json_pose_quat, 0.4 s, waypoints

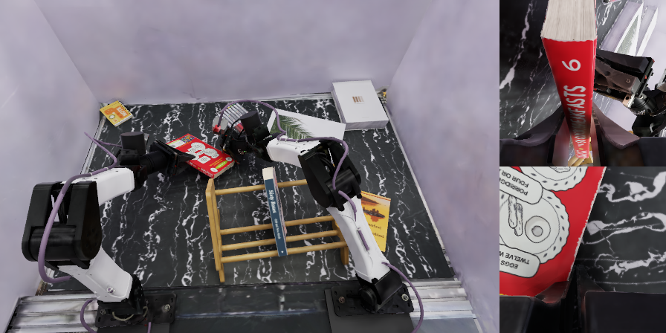R 473 89 19, 25 83 -49, 96 -28 2, 0. L 409 183 98, 66 -51 -55, 42 -36 84, 17. Camera -119 4 830, 56 -1 -83, -4 -100 -2
{"right": {"position": [0.473, 0.089, 0.019], "rotation": [0.296, -0.688, -0.523, -0.408], "gripper": 0.000}, "left": {"position": [0.409, 0.183, 0.098], "rotation": [0.424, 0.794, 0.378, 0.216], "gripper": 0.017}}

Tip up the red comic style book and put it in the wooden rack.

{"right": {"position": [0.469, 0.092, 0.009], "rotation": [0.297, -0.689, -0.526, -0.400]}, "left": {"position": [0.402, 0.178, 0.113], "rotation": [0.444, 0.791, 0.371, 0.199], "gripper": 0.003}}
